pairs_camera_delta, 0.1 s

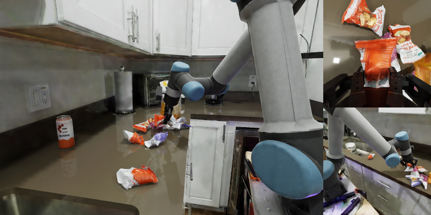R 20 59 906, -22 81 55, 2 -56 83, 35. Camera 321, 1 -98 -21

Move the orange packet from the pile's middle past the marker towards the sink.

position x=+0 y=-23 z=-4 rotation rx=+0.0 ry=+0.1 rz=+0.1 grip=-35
